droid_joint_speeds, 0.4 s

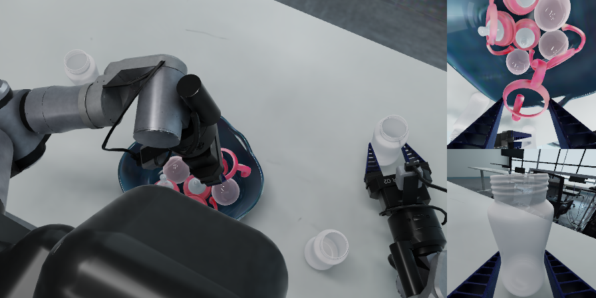R joints -20 -31 11 -59 44 -36 -30, 529 -224 77, 81 56 -17, 58 -81 12, 60. L joints -46 43 -39 -118 62 92 -102, 326 61 137, 5 -24 -97, 82 56 -10, 64. Camera 90 -62 1037, 28 14 -95, 44 -90 0

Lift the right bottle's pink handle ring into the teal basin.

[0.07, 0.17, -0.13, 0.00, -0.08, 0.15, -0.02, 0.81, -0.15, -0.05, -0.21, 0.16, 0.00, 0.02, -0.08, 0.78]
